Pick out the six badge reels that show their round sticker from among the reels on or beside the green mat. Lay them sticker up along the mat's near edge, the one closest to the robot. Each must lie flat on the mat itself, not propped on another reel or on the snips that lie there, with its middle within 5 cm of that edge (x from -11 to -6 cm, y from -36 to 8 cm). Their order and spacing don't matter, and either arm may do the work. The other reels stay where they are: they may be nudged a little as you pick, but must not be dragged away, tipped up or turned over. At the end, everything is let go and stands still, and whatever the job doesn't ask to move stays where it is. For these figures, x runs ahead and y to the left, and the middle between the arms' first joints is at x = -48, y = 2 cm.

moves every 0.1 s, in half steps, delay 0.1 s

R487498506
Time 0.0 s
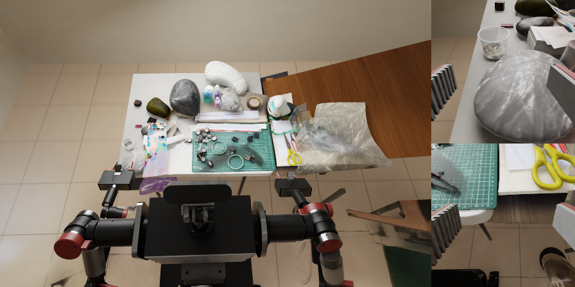C562 R594791363497565576600501502070e611769244 L394791378499540592600500501071e394774239

R474496517498498499500
R443490533496498500500
R418486547493496500500
R402480555493494500500
R392480559491494499500
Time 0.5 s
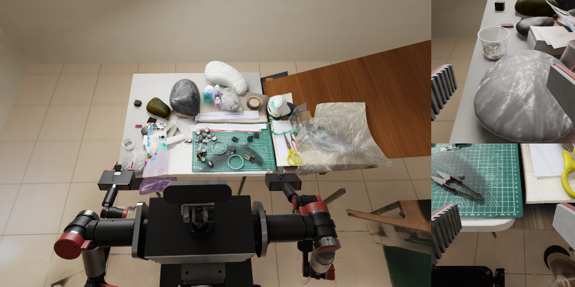C562 R580790370496569572600501504070e599778261 L394791378499540592600500501071e394774239

R387480560487494499500
R387480560487492499500
R387478560487490499500
R387480560485492498500
R385482559485492498500
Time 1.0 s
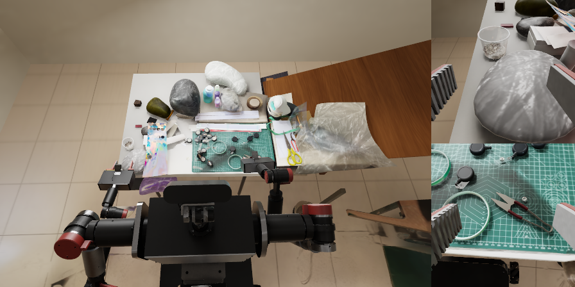C562 R550786384493579561599501510070e572781296 L394791378499540592600500501071e394774239

R386482558486490496500
R388482559486490496500
R388484559488492497500
R386484558488492497500
R386484558488492497500
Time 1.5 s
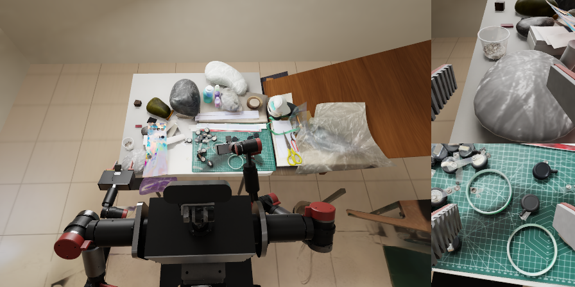C562 R520784399491588547598501517070e552766319 L394791378499540592600500501071e394774239

R395490554492494498500
R406496548
R438506533
R467514520
R485508510
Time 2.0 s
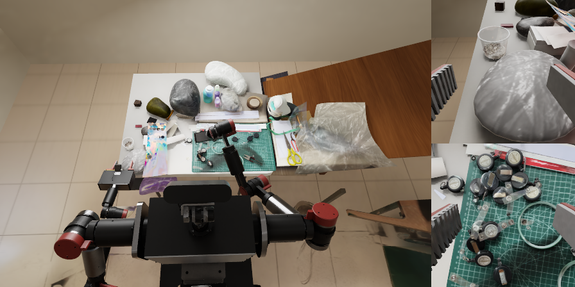C562 R497784410490590543598501520070e542751330 L394791378499540592600500501071e394774239

R495500504
hold
R501498503
R501498503
R500498504e505496510
Re505496510
hold
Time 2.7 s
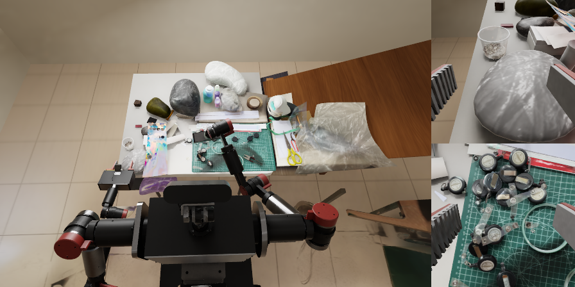C562 R495785411490590543598501521070e542750330 L394791378499540592600500501071e394774239

hold
hold
R494506510500494500473
R487512522503490499473
R473522549512474503483
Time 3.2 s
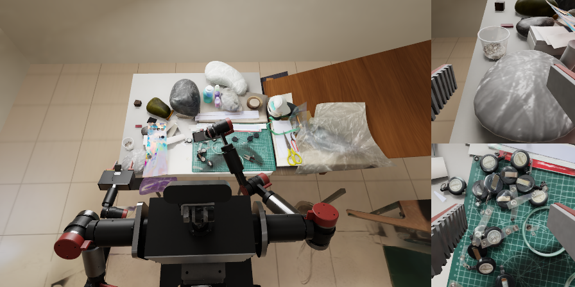C562 R495786412490590543597500523055e543750332 L394791378499540592600500501071e394774239

R461530570519456507494
R458538578521450512500
R454540580521446515500
R467542562516462512500
R478546545508480507500
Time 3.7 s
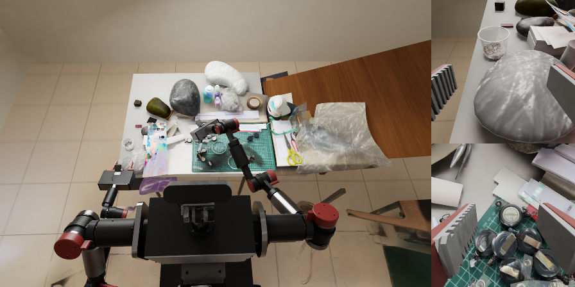C562 R483795431462579548578500562045e550751337 L394791378499540592600500501071e394774239

R489534522502492504500
R500520507
R501510503
hold
hold
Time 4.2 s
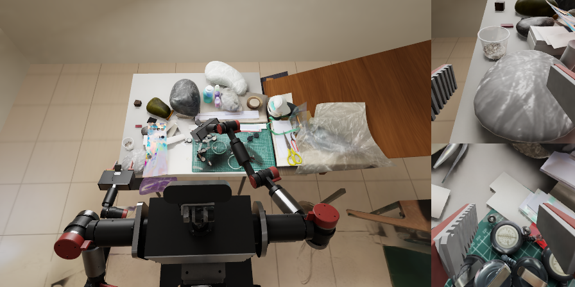C562 R481802435457577547574500567045e552749340 L394791378499540592600500501071e394774239

hold
R503512499
R502524497
R502524497
R501522498
R500520500
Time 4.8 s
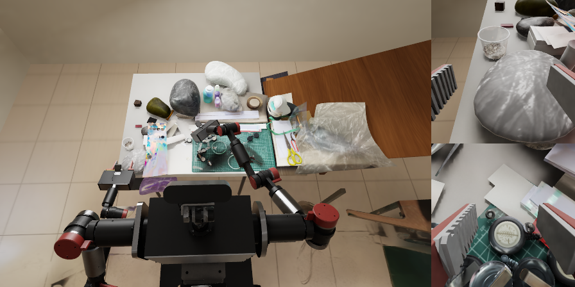C562 R481805435457577548574500567045e552750340 L394791378499540592600500501071e394774239

R500518500
R502508501500500500480
R502500501500500500480
R500500500500500500489
R500500500500500500494
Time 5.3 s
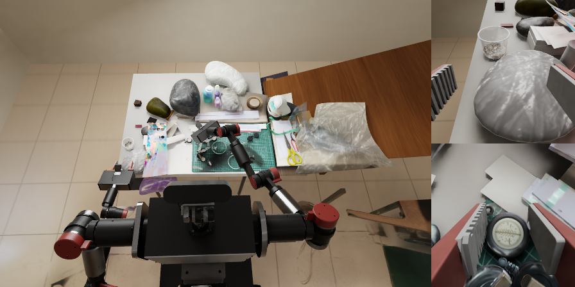C562 R481808435457576548574500567030e552750340 L394791378499540592600500501071e394774239

R500500500500500500495
R501500498500500500495
R500490500500500500505
R500480500
R500460500
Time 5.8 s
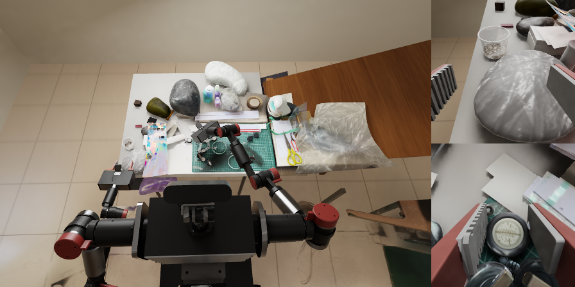C562 R481807435457577547574501567030e553751339 L394791378499540592600500501071e394774239

R500444500
R522452487
R542466476
R575488461502500501500
R599502447
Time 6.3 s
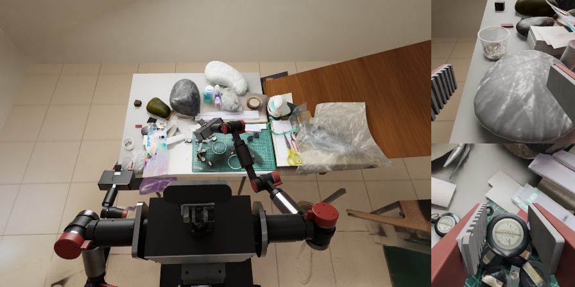C562 R488796431456576548574500567030e555756336 L394791378499540592600500501071e394774239

R609510442501500503500
R609506442502500504500
R610508440503502502500e552558433
R611508438e553548434
R613506440502500501500
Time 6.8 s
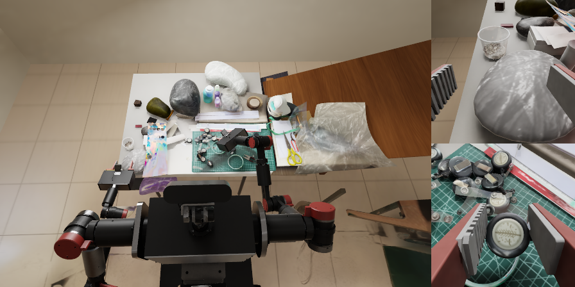C562 R517796416455574550574500567030e570773319 L394791378499540592600500501071e394774239

R612504441502500504500
R610506440
R610506440503500502500
R611504443
R610504440502500501500
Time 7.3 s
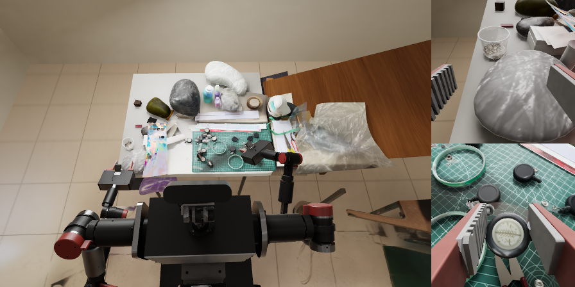C562 R548797400453571552574500567030e587782302 L394791378499540592600500501071e394774239

R610504440503500502500
R610504440
R590516451
R569528462499500502500
R536536479
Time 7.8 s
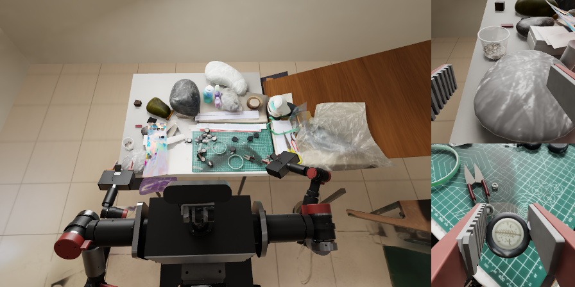C562 R575799386452570553574500567030e603782287 L394791378499540592600500501071e394774239

R511544493
R502532497e503498476
R499520497e503498483
R499510497501500498514
R499502497501500498512
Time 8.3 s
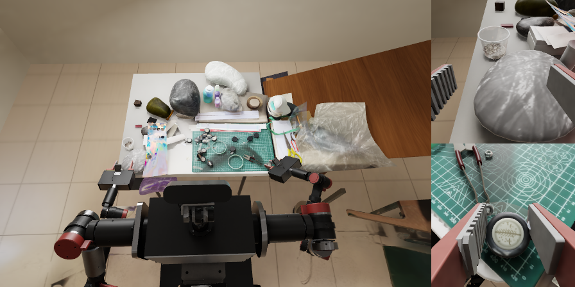C562 R578807385452569553574500567033e605782280 L394791378499540592600500501071e394774239

R500500500500500500505
hold
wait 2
R498488499
R500474500
R491460507500502500500
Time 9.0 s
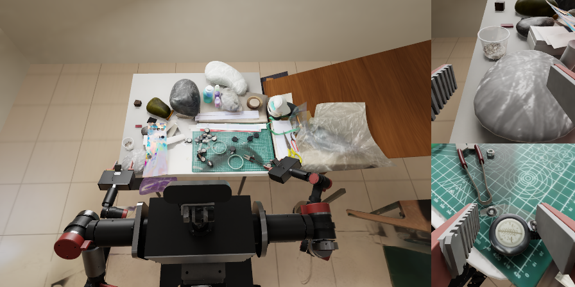C562 R578806384452570553574501567042e604782281 L394791378499540592600500501071e394774239

R483450513500504500500
R451466531501508498500
R424486550499514497500
R407492561497518498500
R399494568497522498500
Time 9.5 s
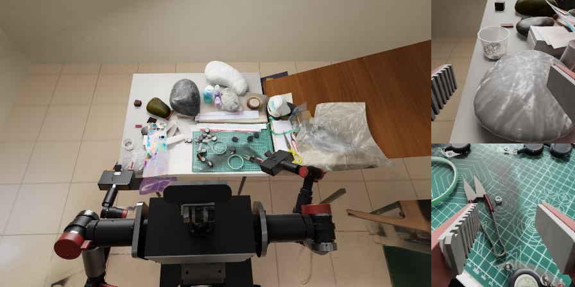C562 R566798392458571556580500560042e596783290 L394791378499540592600500501071e394774239

R396494568498524499500
R396494568497524498500
R396494568497526498500
R396492568498526496500
R394492567497526498500
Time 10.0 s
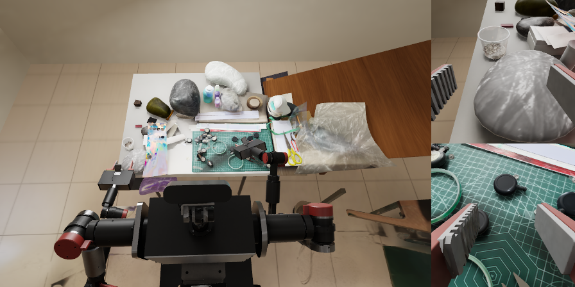C562 R539798411474574562593501537042e571778305 L394791378499540592600500501071e394774239

R394492567497524498500
R395490566497522498500
R395490566498520499500
R397490567498514499500
R400492566498512499500
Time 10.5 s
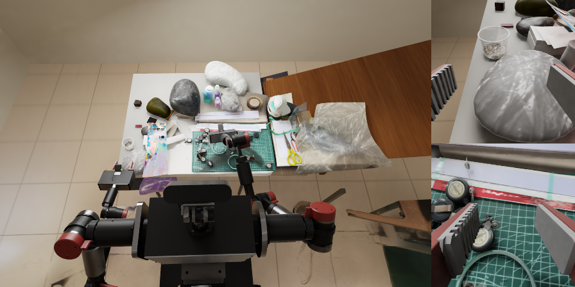C562 R510797429489577563599501516042e550763321 L394791378499540592600500501071e394774239

R426498554501506498500
R449514535
R475520518
R496516507
R500510500
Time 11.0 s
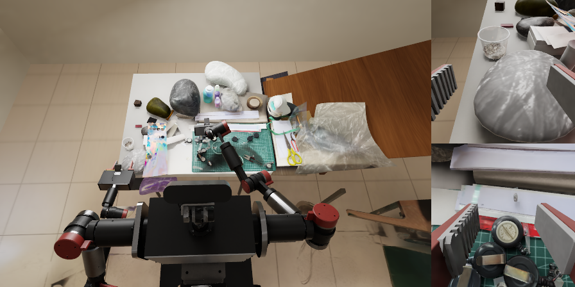C562 R495801438492577563599500512042e543748335 L394791378499540592600500501071e394774239

hold
hold
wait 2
R503512499
R505524496
R504526498
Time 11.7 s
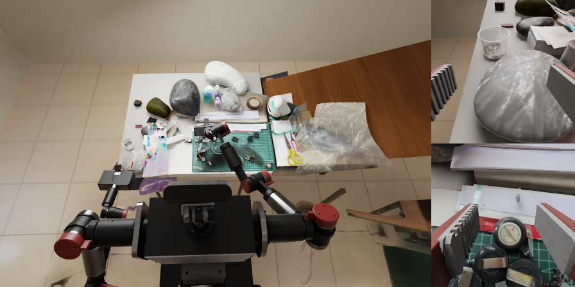C562 R495802439492577563599500512042e544748335 L394791378499540592600500501071e394774239

R501524498
R500520500
R500518500
R502508501500500500482
R502500501500500500482
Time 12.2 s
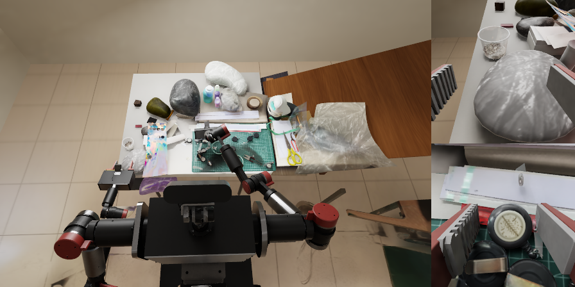C562 R496808438492577563599500512038e544749334 L394791378499540592600500501071e394774239

R500500500500500500491
R500500500500500500494
R500500500500500500494
R500500500500500500494
R500490500500500500504
R500478500
R502464497
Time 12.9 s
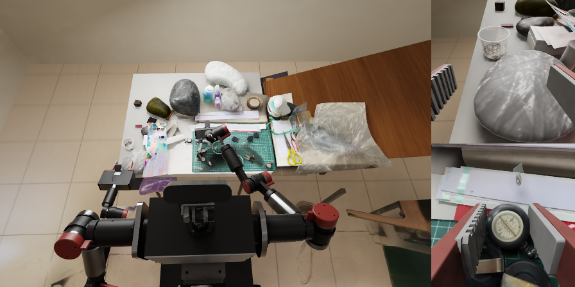C562 R496807438493577563599500512030e545750334 L394791378499540592600500501071e394774239

R506452494
R527466474497500501500
R550484455
R572502431493500500500
R589508418491500499500
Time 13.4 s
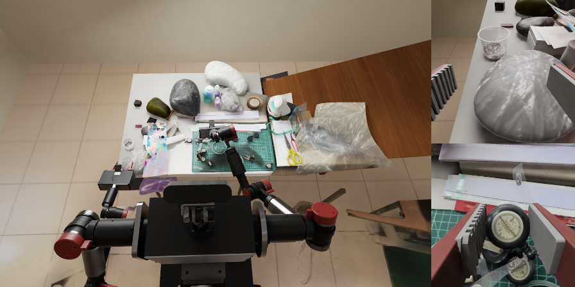C562 R504798431492578562599500512030e546757327 L394791378499540592600500501071e394774239

R593510416489502498500
R593508416489502498500
R594506417488500500500
R594506417488500500500
R593506418489502498500
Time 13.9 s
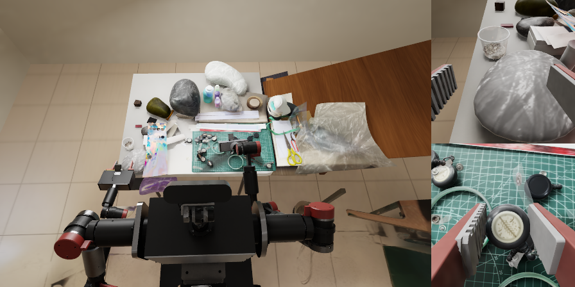C562 R530799409493584554599500512030e553771310 L394791378499540592600500501071e394774239

R591506417489502498500
R591506417491500499500
R593506418491500499500e552528459
R578514432494500499500e549524462
R560522447496500500500
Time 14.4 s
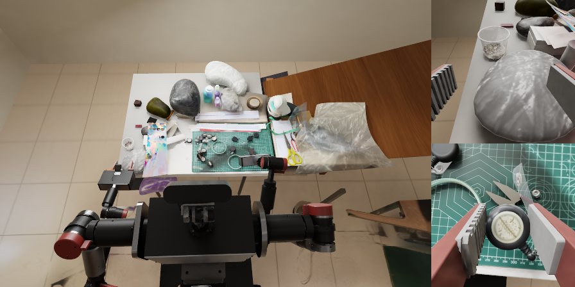C562 R554800387494588547599500512030e564778298 L394791378499540592600500501071e394774239

R532532470
R511540490
R503532495
R501520498
R500510500498500499514
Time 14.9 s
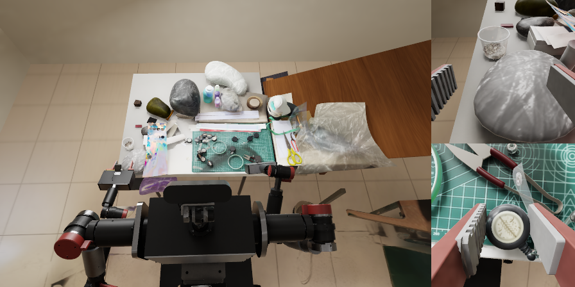C562 R561807382494589546599500512030e569781290 L394791378499540592600500501071e394774239

R500502500498500499511
R500500500500500500505
hold
hold
hold
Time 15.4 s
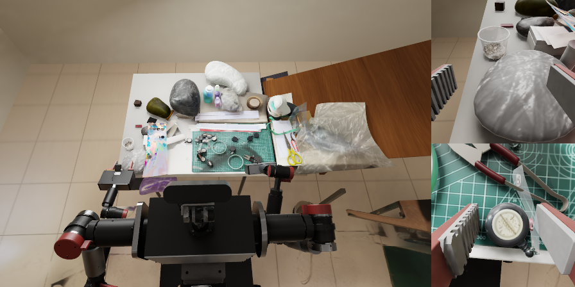C562 R561809381494589545599500512041e569781290 L394791378499540592600500501071e394774239

R500488500
R500476500
R491460507503496499500
R486448512503492499500
R456464534503484499500
R431482557505478499500
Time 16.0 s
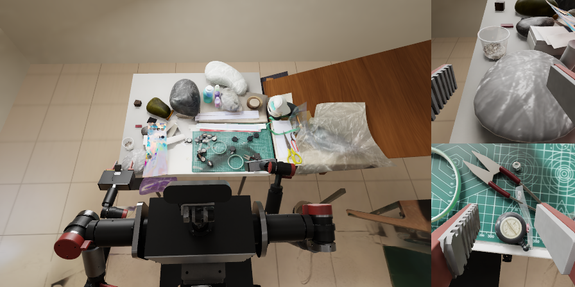C562 R558800383493589545599500516041e568780297 L394791378499540592600500501071e394774239

R416490566507470500500
R407492573507462500500
R406492575510458499500
R405492574510458499500
R405492574509460501500
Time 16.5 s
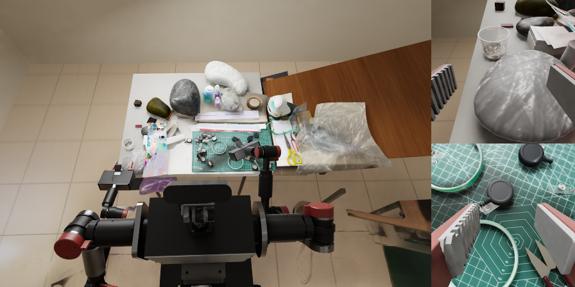C562 R534798402478586547588496548041e564775312 L394791378499540592600500501071e394774239

R406490575508460502500
R409490574508468502500
R410490572506474501500
R433506553503486502500
R458518535
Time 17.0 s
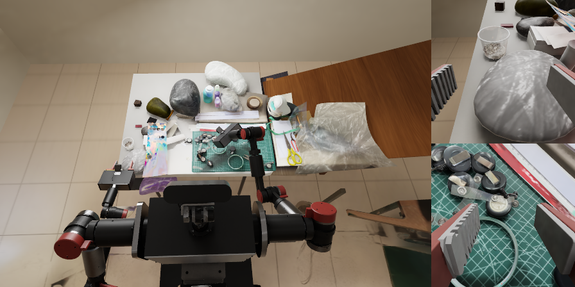C562 R510797422463582543569493572041e561765329 L394791378499540592600500501071e394774239

R479524515
R493520503
R500512500
hold
hold
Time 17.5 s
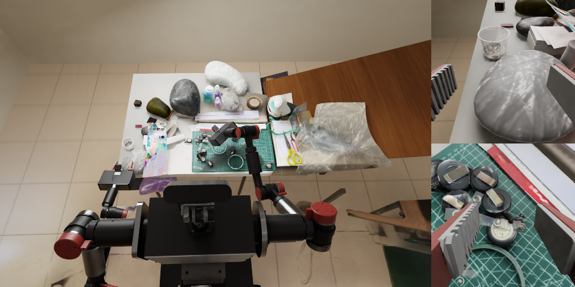C562 R505801425462582543569494572041e560763331 L394791378499540592600500501071e394774239

hold
R499514497
R500526496
R500528496
R501524498
R501520498
